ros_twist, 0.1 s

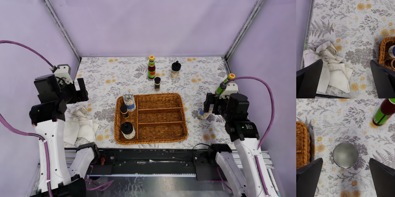R 239 -307 190, 86 0 -51, 0 -100 0, 84. L 246 357 277, 81 10 -58, 12 -99 0, 85. Camera -121 12 855, 50 2 -86, 1 -100 -2

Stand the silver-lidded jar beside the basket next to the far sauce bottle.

right_twist: {linear: {x: 0.038, y: -0.010, z: -0.075}, angular: {x: -0.01, y: 0.00, z: -0.04}}
right_gripper: {position: 0.085}
left_twist: {linear: {x: 0.000, y: 0.000, z: 0.000}, angular: {x: 0.00, y: 0.00, z: 0.00}}
left_gripper: {position: 0.085}
